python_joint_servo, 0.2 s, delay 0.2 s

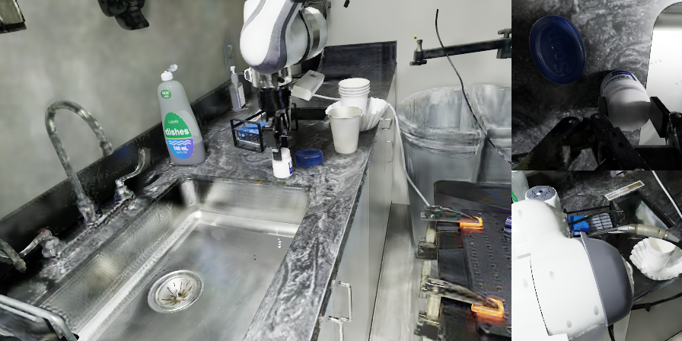R joints -1 21 -17 -123 10 143 -26, 543 -178 64, 0 0 -100, 0 100 0, 44. Camera 265 538 428, 39 -79 -47, -92 -37 -15
arm.servo_j([-0.017, 0.375, -0.303, -2.140, 0.172, 2.500, -0.458])
arm.gripper.move(0.044)

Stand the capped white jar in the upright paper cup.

arm.servo_j([0.004, 0.249, -0.332, -2.125, 0.105, 2.364, -0.415])
arm.gripper.move(0.004)
